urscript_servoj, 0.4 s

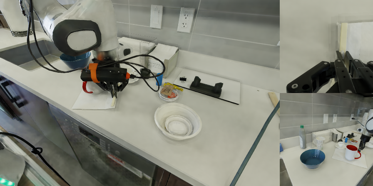R joints 10 -1 -26 -156 7 160 -49, 404 -110 41, 9 2 -100, -47 88 -2, 11. Camera 70 -431 411, 67 40 -62, 51 -86 1
servoj([0.1785, -0.0140, -0.4520, -2.7298, 0.1258, 2.8012, -0.8608])
rq_move(223)

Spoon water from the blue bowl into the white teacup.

servoj([0.1141, -0.3084, -0.4054, -2.7081, -0.0924, 2.5031, -0.6542])
rq_move(255)
